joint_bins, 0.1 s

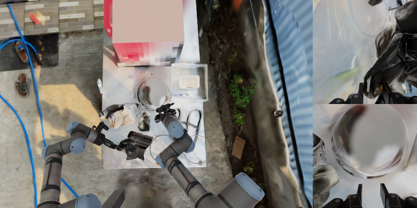R joints -56 -116 -111 -17 83 13, 642 -115 83, 44 15 -89, 32 -95 0, 32. L joints -75 -118 -104 -92 59 62, 459 189 57, -44 -65 -61, -35 -51 79, 34. Camera 465 -54 1468, 16 -2 -99, -11 -99 0

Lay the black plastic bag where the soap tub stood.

130 125 129 130 125 134 93 128 128 128 128 128 128 181
